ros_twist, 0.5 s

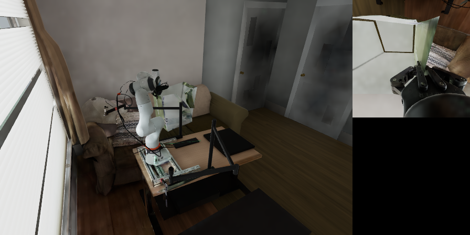R 632 -277 597, 23 -10 -97, -13 98 -14, 6. Camera -1260 355 1362, 81 -37 -46, -42 -91 0

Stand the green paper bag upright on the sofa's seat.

twist: {linear: {x: 0.026, y: -0.064, z: -0.104}, angular: {x: 0.08, y: -0.01, z: 0.00}}
gripper: {position: 0.000}
